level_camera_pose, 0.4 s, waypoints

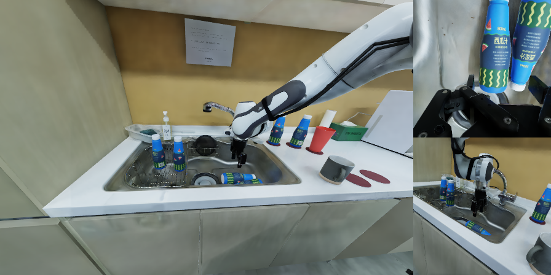R 193 420 550, 2 100 0, 20 -1 -98, 79. Camera 379, 2 43 90, 100 -5 0
R548605387502600500520499402079

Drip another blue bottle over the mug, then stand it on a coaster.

R540614385494600499518500402080
